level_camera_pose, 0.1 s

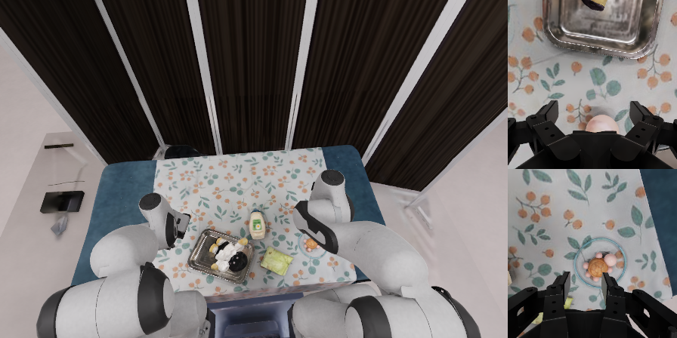R 237 1026 443, 0 100 0, 95 0 -33, 38. L -330 1092 404, 1 100 3, -20 3 -98, 85. Camera 1201, 0 83 56, 100 1 0
R559756361500600500595500467038 L418773351501600503480503402085

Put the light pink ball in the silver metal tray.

L400774351500600500493500400085
